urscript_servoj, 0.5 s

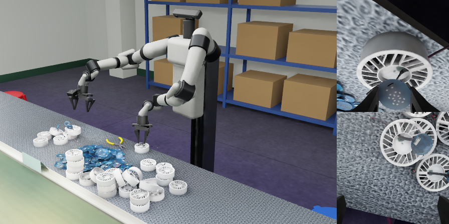R joints 12 71 20 -120 21 69 -50, 442 -433 157, 24 10 -97, 42 -91 1, 89. L joints -40 9 -106 -100 -68 63 -86, 306 -48 51, 24 23 -94, -71 71 -1, 30. Torso joints 680. Base. Camera 1280 1316 824, -61 -72 -34, -76 65 0
servoj([0.2026, 1.2387, 0.3404, -2.0990, 0.3659, 1.2087, -0.8753]) # right
rq_move(3) # right
servoj([-0.6902, 0.1556, -1.8490, -1.7530, -1.1825, 1.1039, -1.4968]) # left
rq_move(171) # left
set_torso([0.680])
set_base([0.000, 0.000, 0.0000])

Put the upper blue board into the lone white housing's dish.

servoj([-0.6891, 0.1147, -1.8756, -1.7008, -1.0998, 1.1225, -1.4279]) # left
rq_move(184) # left
set_base([0.000, 0.000, -0.0001])
